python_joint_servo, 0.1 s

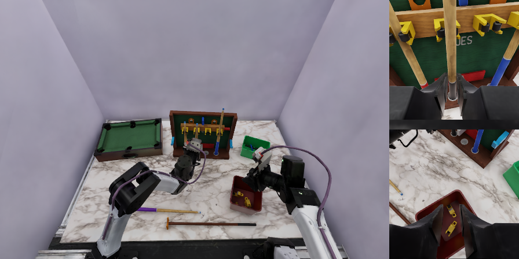R joints -6 50 41 -30 -40 -27, 257 -231 181, 66 58 -48, 66 -75 -1, 31. L joints -44 125 63 68 -29 4, 466 -27 133, 96 -25 10, -25 -97 -3, 13. Camera -96 -5 840, 68 -2 -73, -2 -100 1
right.servo_j([-0.107, 0.866, 0.722, -0.526, -0.704, -0.473])
right.gripper.move(0.031)
left.servo_j([-0.769, 2.176, 1.106, 1.189, -0.512, 0.077])
left.gripper.move(0.013)

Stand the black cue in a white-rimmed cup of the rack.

right.gripper.move(0.032)
left.servo_j([-0.760, 2.155, 1.143, 1.019, -0.513, 0.016])
left.gripper.move(0.000)
